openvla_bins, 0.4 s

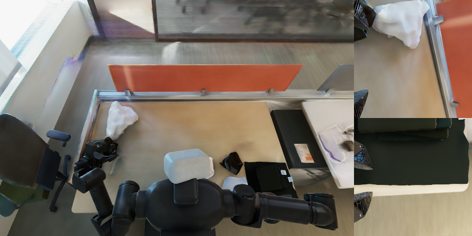R 581 561 1232, 37 48 79, 1 85 -52, 36. L -417 187 1203, 31 -32 89, 92 33 -20, 92. Camera 1366, 1 -55 -83

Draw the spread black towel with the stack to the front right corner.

131 121 114 150 127 129 145 128 128 128 128 128 128 255
